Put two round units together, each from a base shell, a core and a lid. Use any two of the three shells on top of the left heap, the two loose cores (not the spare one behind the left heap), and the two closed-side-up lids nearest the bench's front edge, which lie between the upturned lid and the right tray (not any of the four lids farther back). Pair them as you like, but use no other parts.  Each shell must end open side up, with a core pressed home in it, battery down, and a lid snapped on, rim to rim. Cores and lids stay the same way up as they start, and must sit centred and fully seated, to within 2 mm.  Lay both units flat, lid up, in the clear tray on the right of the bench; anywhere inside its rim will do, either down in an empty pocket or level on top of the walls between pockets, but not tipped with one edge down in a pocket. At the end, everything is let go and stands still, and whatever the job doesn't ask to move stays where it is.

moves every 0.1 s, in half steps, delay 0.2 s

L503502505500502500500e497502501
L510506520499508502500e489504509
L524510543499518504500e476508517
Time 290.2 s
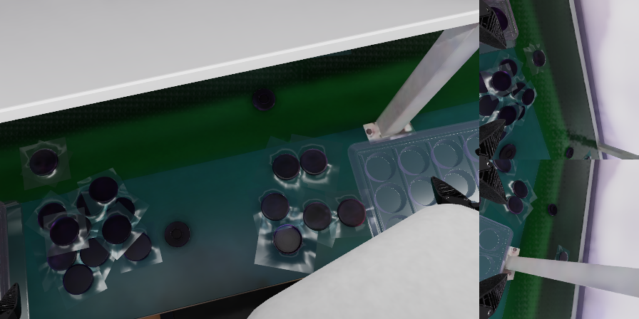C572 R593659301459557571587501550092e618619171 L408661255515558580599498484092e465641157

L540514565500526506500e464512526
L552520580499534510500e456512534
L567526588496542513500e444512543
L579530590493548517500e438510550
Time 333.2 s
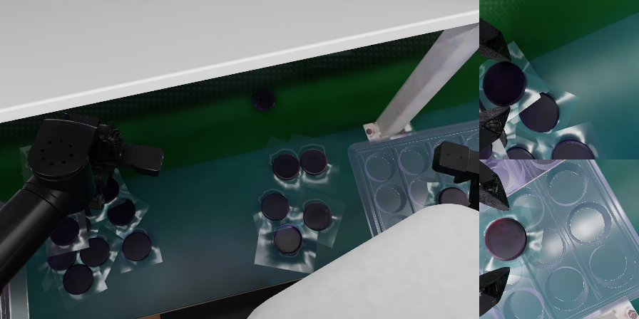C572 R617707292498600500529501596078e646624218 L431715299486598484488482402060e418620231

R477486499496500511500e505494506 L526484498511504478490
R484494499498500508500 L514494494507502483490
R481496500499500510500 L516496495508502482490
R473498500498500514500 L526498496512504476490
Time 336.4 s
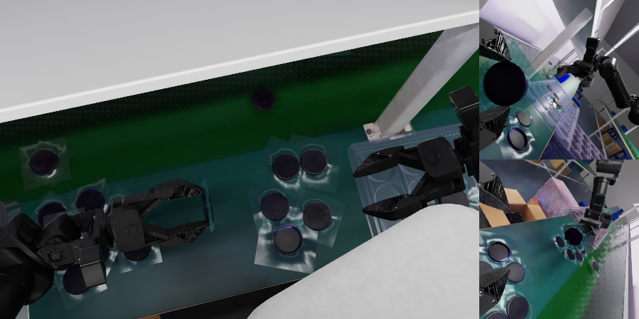C572 R552668287411540478501549587078e633638223 L494675283597507523513566426060e418630210

R492494499 L505490504502498492490
L501496503
hold
hold
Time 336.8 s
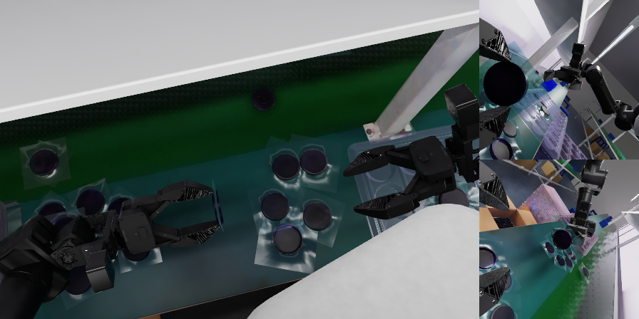C572 R549667287410537478499550587078e632639223 L496674283597500523517567428060e422634212

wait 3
R484506503498502506500e488510498
R439524506496504518500e456530499
R381538504492504533500e418552501
R332540493487502540500e391560507
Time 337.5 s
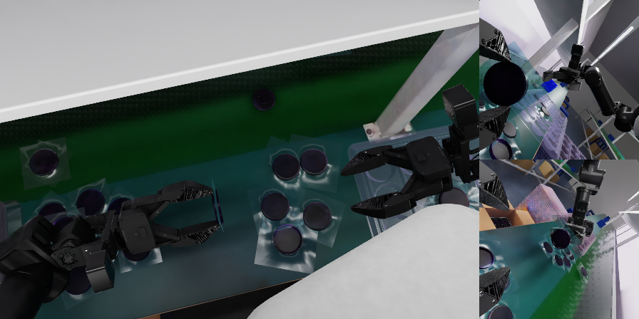C572 R544669288407532480498550587078e626643223 L496674283597500523517567428060e422634212

R307526481487498540500e381554513
R320506472492494533500e391540514
R378496476495496522500e427522511
R449496490498498508500e471508506
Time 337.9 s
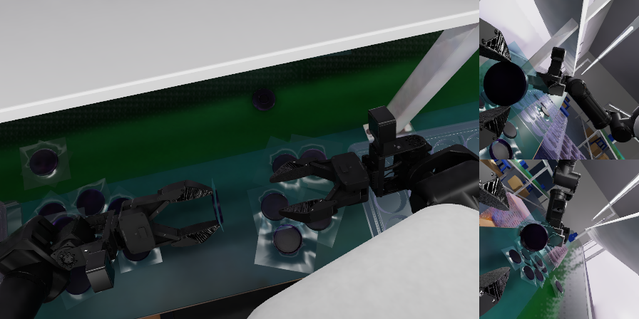C572 R509674286402504478484554582078e609651224 L496674283597500523517567428060e422634212

R490502497
hold
hold
hold
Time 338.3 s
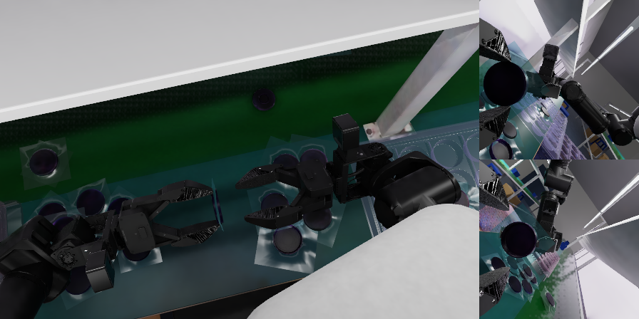C572 R502674284403500478481555582078e602654225 L496674283597500523517567428060e422634212

R492500499
R480500498
R472498495
R472498495e513498519
R476498497e522496522
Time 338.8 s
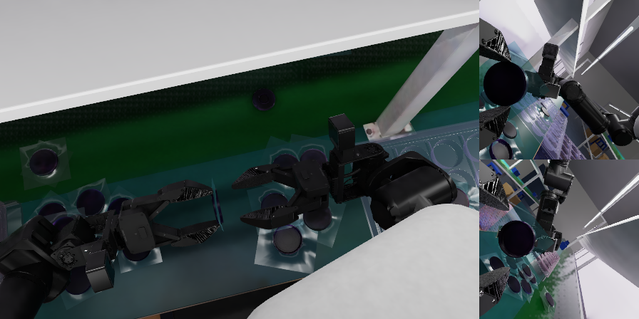C572 R499674284403500478481554582078e601654226 L496674283597500523517567428060e422634212

R482504492
R477502493
R480500496
R482498496e512496516
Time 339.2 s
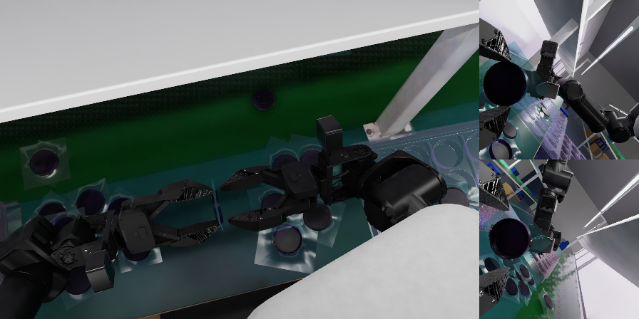C572 R494674283403501478481555582078e603653229 L496674283597500523517567428060e422634212

R490500497500500500471e516496516
R501504496501498498471
R503502499500500500477
R502502501500500500489
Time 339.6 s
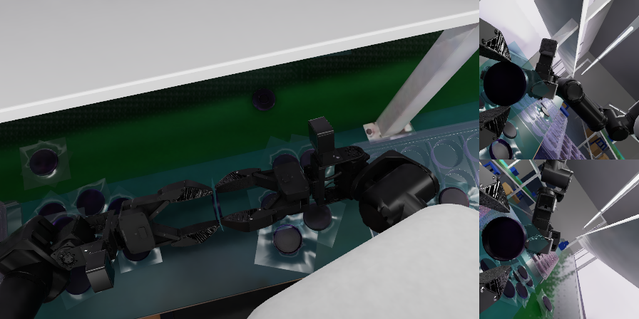C572 R492673283403500478481554582060e603653230 L496674283597500523517567428060e422634212

R502502501500500500489
R502502501500500500489
L497500501499500502520
L497500501499500502520
L498500499500500500516
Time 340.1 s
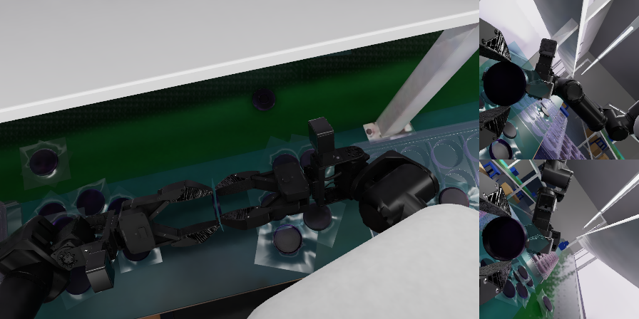C572 R492673283403500478481554582061e604653230 L496674283597500523517567428062e422634212

Re515496511 L499502497500502500507
R504500501e520494515 L495500496
R508502501 L490500497
R510504501506496495490 L483502495500500506500
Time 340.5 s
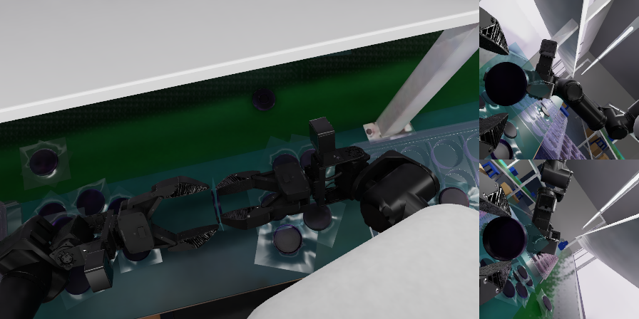C572 R493674283403500477481554582061e605653231 L496673283597500523517567428079e421633212

R515508500511492493490 L477504495499500510500
R513514500517488486490 L473500493496500520500
R509522497521484479490 L475502494493500529500
R508522496526482479490 L476498488494504534500
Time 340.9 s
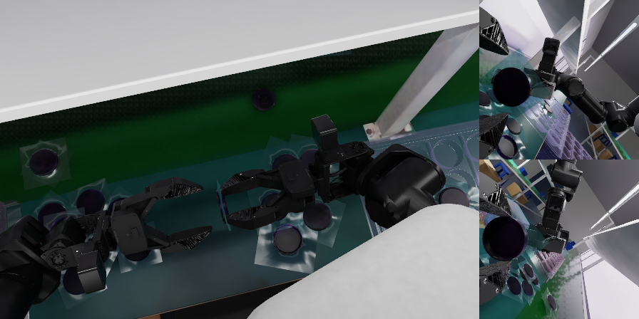C572 R495676283404508473480550584061e608651236 L492674283597508523512567426079e417628210

R508520496526480479490 L479498487495504536500
R508522494524480478490 L478496491495502536500
R506522495526480479490 L478494491495502536500
R506524494526480479490 L478494491493504536500
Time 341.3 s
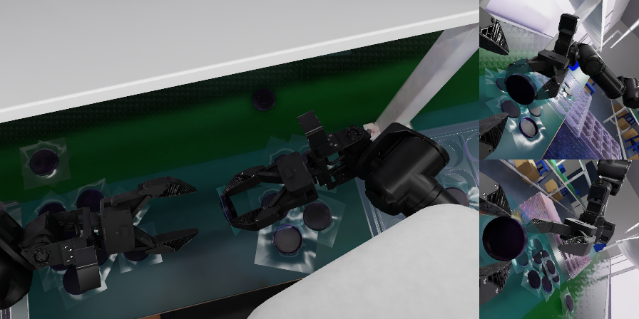C572 R498682282412530464476538589061e611649244 L487675281591534521494563423079e407615203

R507522492526480479490 L478494491493504536500
R509522492524480478490 L477494495495502534500
R509522492524480478490 L477496493495502534500
R508524494526480479490 L479496493495502536500
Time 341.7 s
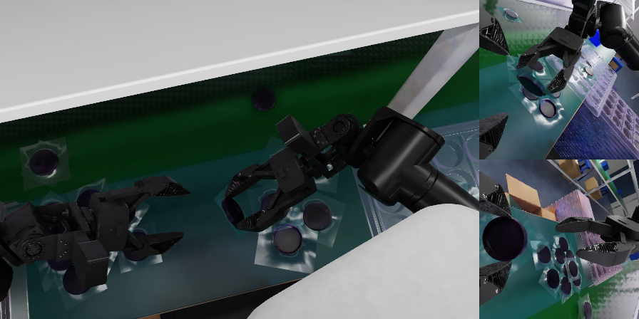C572 R500688281424551459469526591061e612645253 L482676280579558518478555420079e402603200

R507524492526480479490 L479494493495502536500
R507524492524480478490 L478492495494504534460
R507524492524480478490 L478494495494504534460
R509524492524480478490 L480496498495502534467
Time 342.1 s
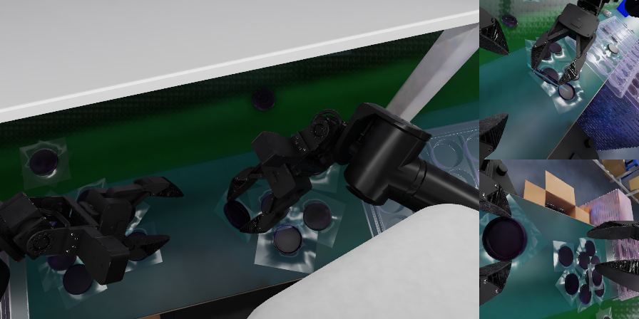C572 R502694280440570461460516590061e611642261 L477676278561578513464542417073e400596198

R509524490524478478490 L480494496495502534485
R507526490524478478490 L482494496495502534500
R506526489524478478490 L484494497495502534500
R507526490524478478490 L490494497496502526500
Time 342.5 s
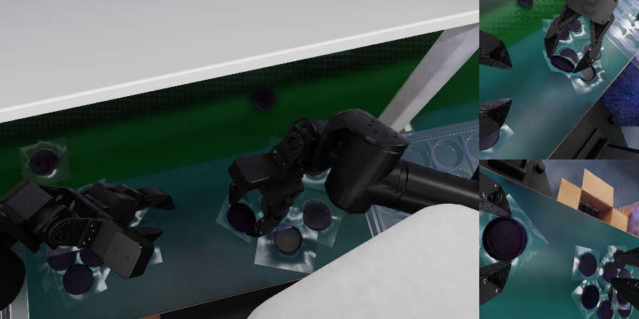C572 R504699280458585468450507586061e607639268 L471677277538592509454527416040e400596200

R507524490524478478490 L497496497496502518500
R507526490524480478490 L499500497498502508500
R507526490524478478490 L505500497
R512528489524478478490
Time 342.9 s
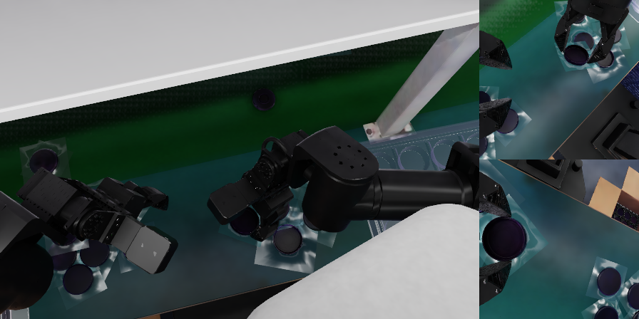C572 R506704280476595480439502579061e600636275 L469676277525597506450518416040e401600203

R513530493524480478490
R511532491521482479490
R511530493519482481490
R508532494511488487490
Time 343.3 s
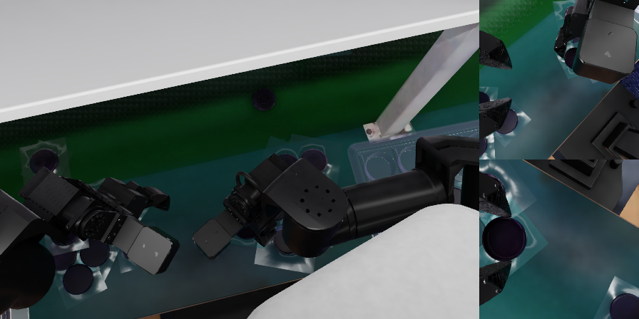C572 R508710279493600495429499571061e592634279 L469676276525597506449518416040e401600204

R505532497506494494490
R506532500
R504532495
R504526495
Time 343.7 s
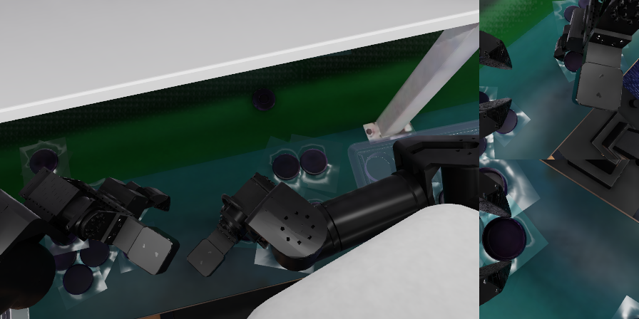C572 R509715279499600501426498567061e587633280 L469676276525597506449518416040e401600204

R502518494
R502510494498500499519
R502504494498500499519
R502502494498498499516
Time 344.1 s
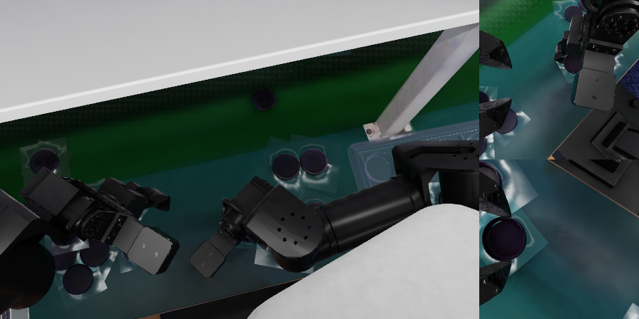C572 R509718279499600501426499567062e586634279 L469676276525597506449518416040e401600204

R502502494498498499507
R501492496 L500494500
R500482500 L500488500
R502464501 L499478502
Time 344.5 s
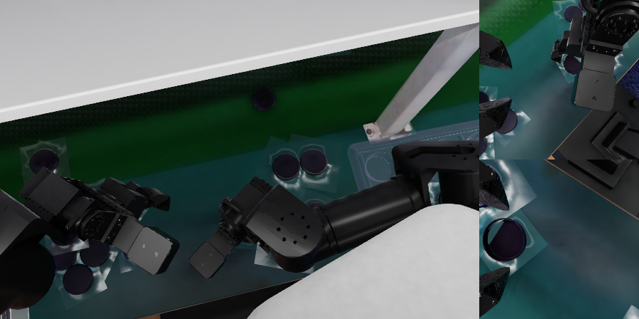C572 R509718278500600500425500566079e586634280 L469676276525597506449518416040e401600204

R504452501 L499470504
R501450503502500501460 L499468504
R501454503502500501460 L499470502
R502474501500500500467 L499482502
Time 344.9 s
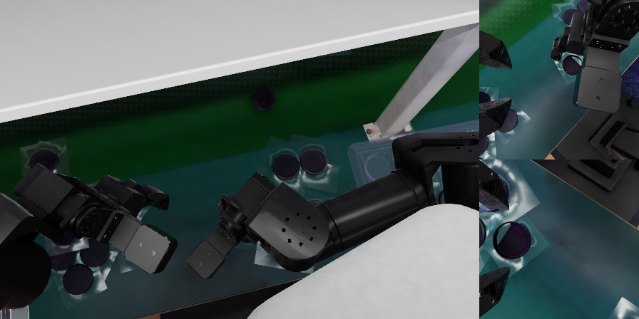C572 R509709278499600500426500567072e586632282 L469671276525597505449518416040e401598204

R503492503500500500485 L499492502
R504500501
hold
hold
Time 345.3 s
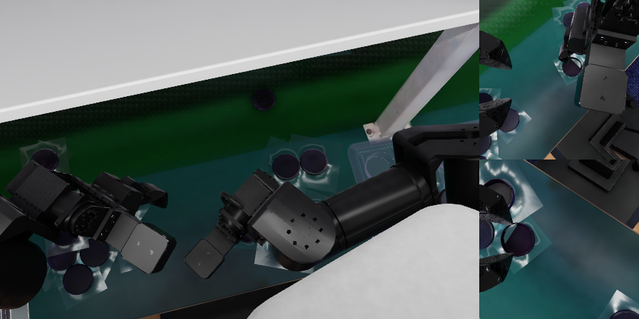C572 R509706278499600500425499567039e586630284 L469669276525597506449518416040e401598204

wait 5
R502504507e497498501
R502508526503500497500e496494505
R502516553506500494500e491490508
R501520576507502492500e486486510
R503522597507504490500e485482514
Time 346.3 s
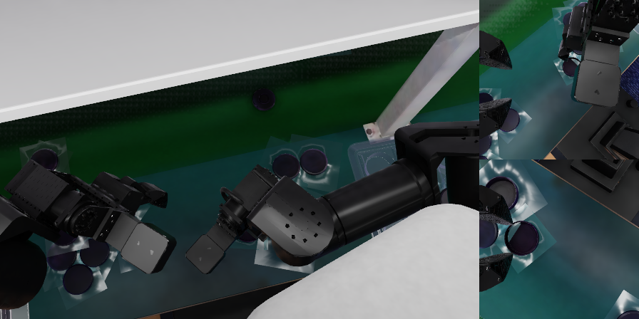C572 R510708283502600501425500566039e586628285 L469669276525597506449518416040e401597204

R508520616505506491500e482478517
R511516625504508493500e483474520
R514510635506512494500e479472519
R515504633504512495500e478470518
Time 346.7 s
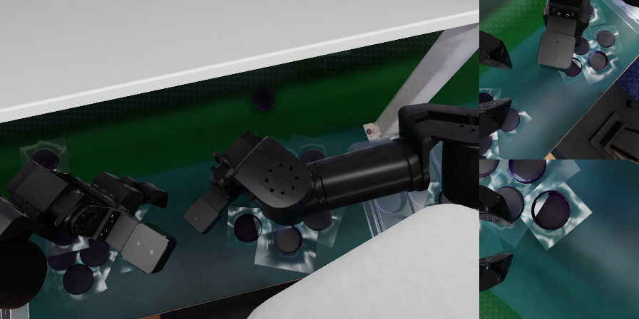C572 R512713304509600504427504569039e583624288 L469669276525597506449518416040e401597204

R518496629500514500500e479468519
R518488627501516504500e481468519
R518482621502516507500e480468517
R514478607499516508500e481470515
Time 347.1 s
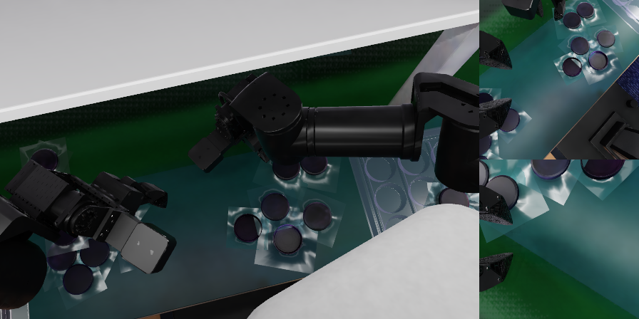C572 R516713330510599503434504575039e579618292 L469669276525597506449518416040e401597204

R514474597501514511500e481472513
R510472583501514511500e486476510
R509474566501512511500e487480508
R502480547501508509500e492484506
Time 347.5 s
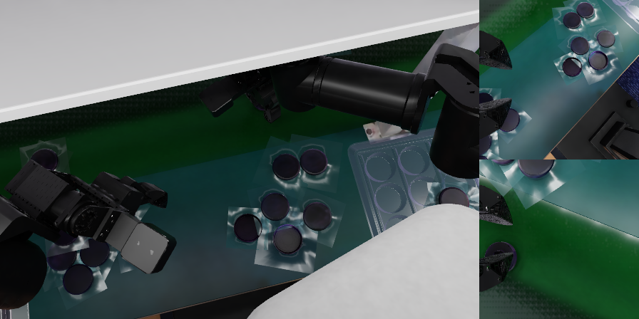C572 R519708349503600502442500581039e576613294 L469669276525597506449518416040e401597204

R502488528501504504500e495492503
R498494512e497498501
R495498503
hold
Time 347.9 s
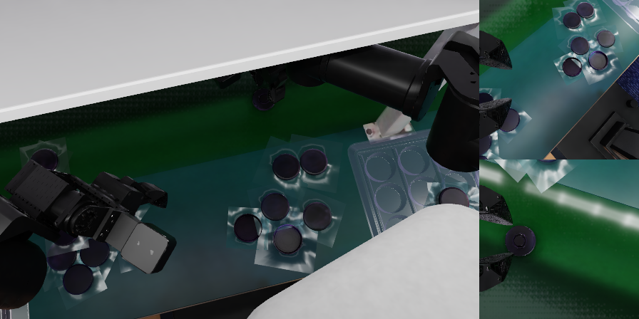C572 R520706356499600502445498583039e575611295 L469669276525597506449518416040e401597204

hold
hold
hold
hold
hold
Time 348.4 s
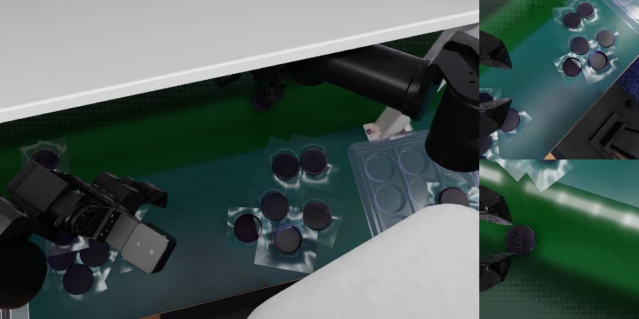C572 R519706356499600502445498583039e574611295 L469669276525597506449518416040e401597204

hold
R500506500
R500510500
R500512500
R501510498
R503510499
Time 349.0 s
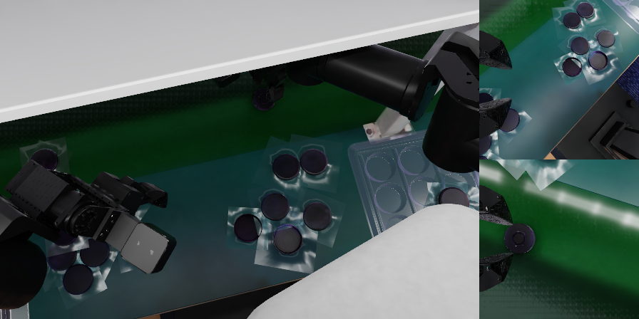C572 R519706356499600502445497583039e573611295 L469669276525597506449518416040e401597204

R503514499
R503516499
R501512498
R501510498
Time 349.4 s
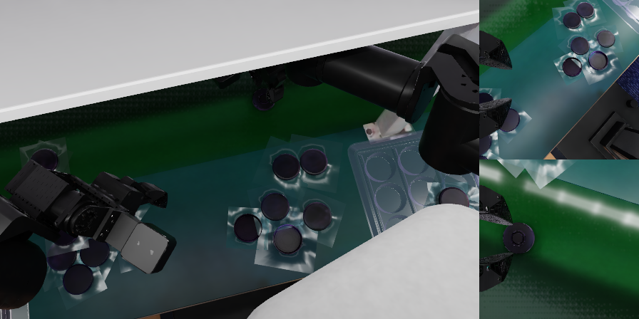C572 R519708357499600502445497583039e572611294 L469669276525597506449518416040e401597204

R501512498
R503516499
R503512499
R503512499
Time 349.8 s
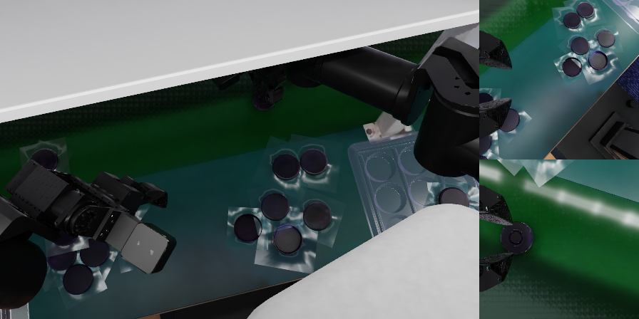C572 R519710357499600503445497583039e570612294 L469669276525597506449518416040e401597204

R501512498
R501514496
R501514498
R501514498
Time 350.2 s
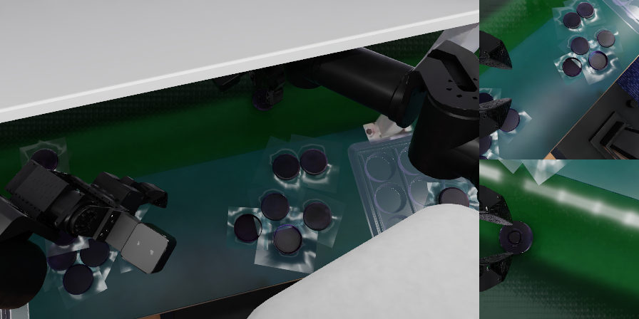C572 R519711357499600503445497583039e569612293 L469669276525597506449518416040e401597204

R501514496
R501514496
R501512496
R501510496
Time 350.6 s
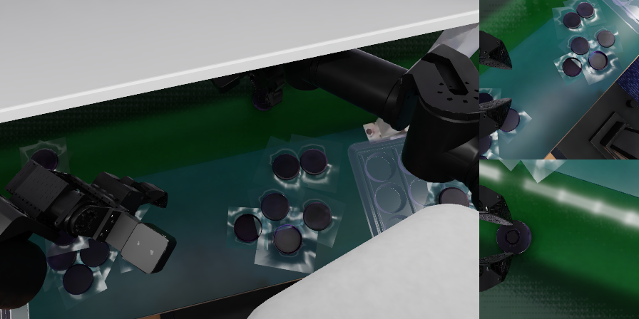C572 R519713357499600503445497583039e567613292 L469669276525597506449518416040e401597204

R503510499
R501512498e479500493
R501512496
R502508501
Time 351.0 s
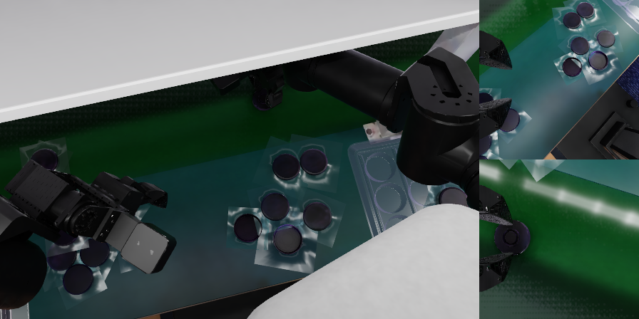C572 R519715357499600502445497583039e565613291 L469669276525597506449518416040e401597204

R500500500
hold
hold
hold
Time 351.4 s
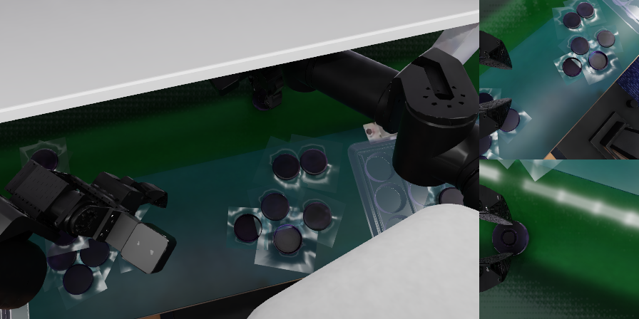C572 R519715356499600502444498583039e564613291 L469669276525597506449518416040e401597204

R504502501
R502504501
R502504501500500500474
R502502501500500500474
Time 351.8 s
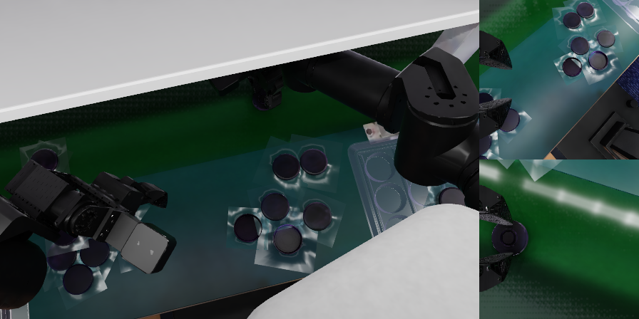C572 R519715357499600502445497583039e564613291 L469669276525597506449518416040e401597204

R499504502500500500479
R501500498502500501490
R501498498502500501490
R501500496500498500490e489502496
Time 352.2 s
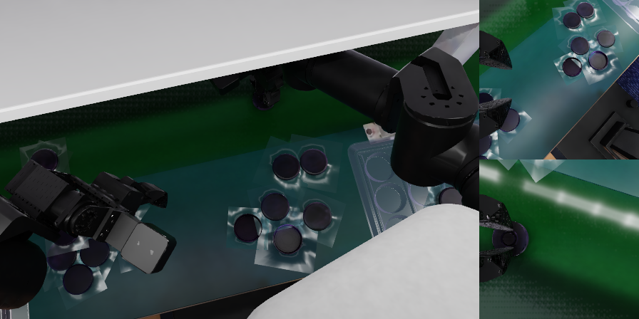C572 R519715357499600502445497584024e564613291 L469669276525597506449518416040e401597204

R499492497e508498502
R497484495e517494507
R500470500
R499462502
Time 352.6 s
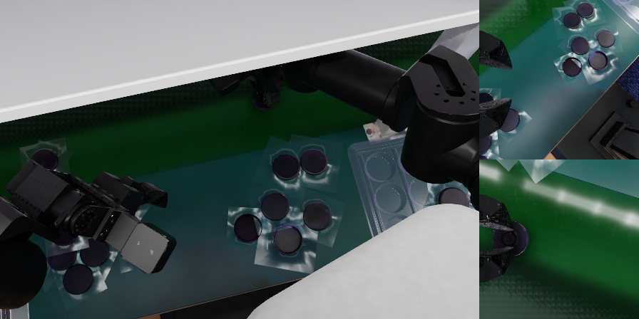C572 R519713356499600502445498583024e568613293 L469669276525597506449518416040e401597204

R497452501
R496442501
R495462503
R495486503
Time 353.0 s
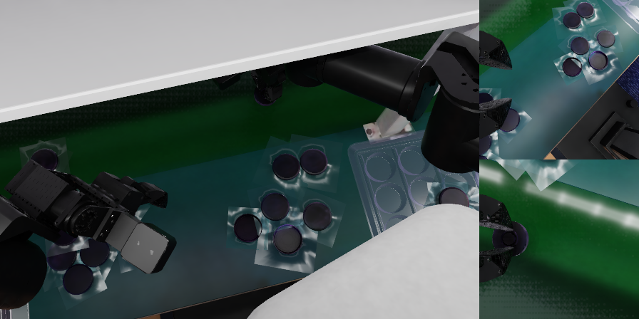C572 R520705356500600502445498583024e573610295 L469669276525597506449518416040e401597204

hold
hold
R497500495e502500501
R493504483501494498490e504502499
R486508466501486496490e511506499
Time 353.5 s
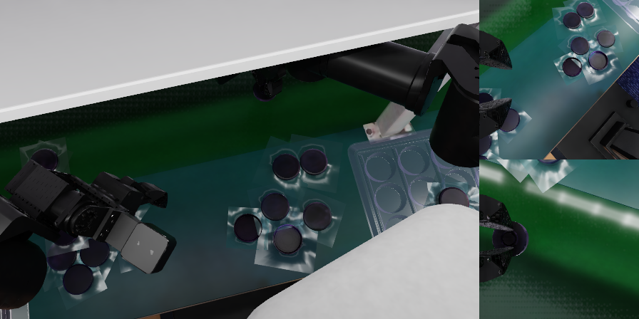C572 R519703356499600502444497583024e576609296 L469669276525597506449518416040e401597204

R481514448501480496490e515508498
R477520428502476494490e520510498
R478522411502472494490e522512496
R476522392499468496490e525514495
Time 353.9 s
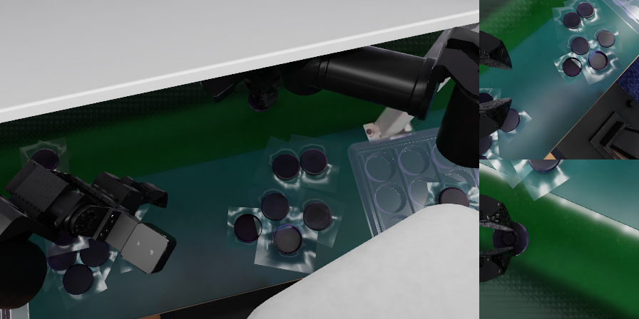C572 R516705347502600504435498576024e579610296 L469669276525597506449518416040e401597204

R482522379499468496490e526514496
R485518367499468497490e526514496
R491514361496468499490e527514494
R500510361496470501490e527512494
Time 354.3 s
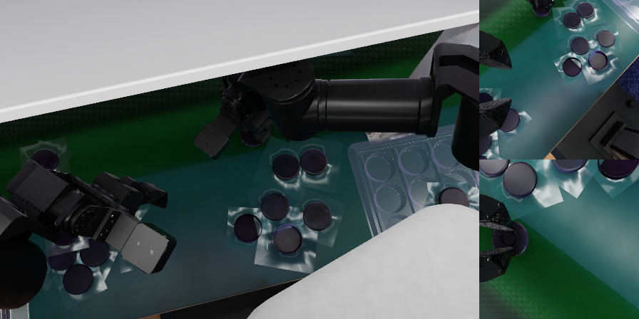C572 R511708324503600506419499559024e584612295 L469669276525597506449518416040e401597204

R502504366493474502490e525510493
R507500378493476502490e523510495
R509496398495480503490e518508495
R511496419495486503490e516506497
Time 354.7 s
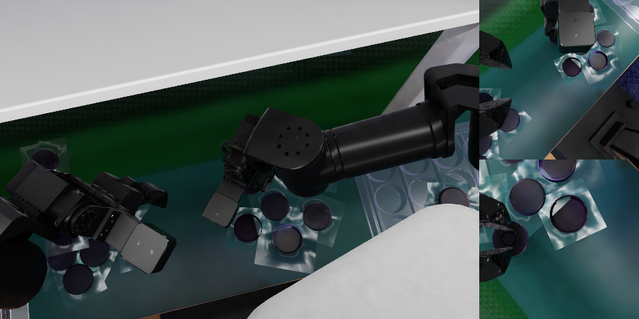C572 R511709297501600503410500543024e589614294 L469669276525597506449518416040e401597204

R507498452495492503490e509504497
R502500482e504502499
R501500496
hold
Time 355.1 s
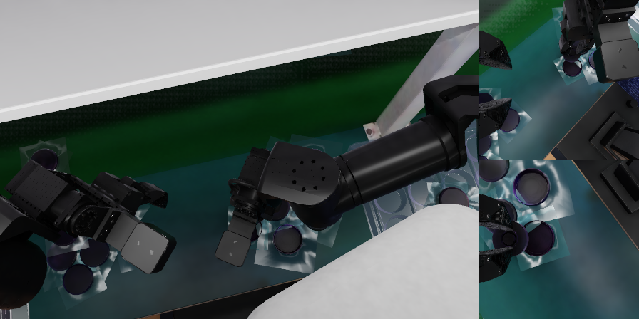C572 R512708287500600500407500537024e591615293 L469669276525597506449518416040e401597204

hold
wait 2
R495506490
R492510479
R487512469
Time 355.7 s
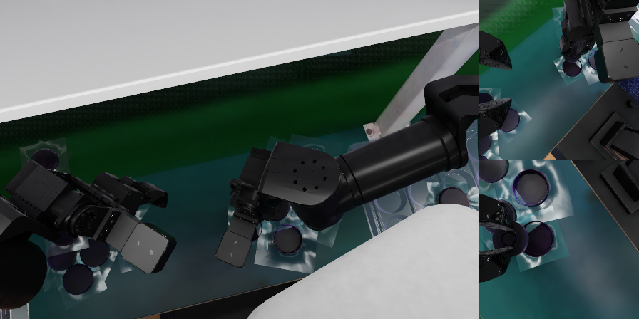C572 R512708286500600500407500537024e591616293 L469669276525597506449518416040e401597204

R485512468
R488508473
R491510481
R494514486
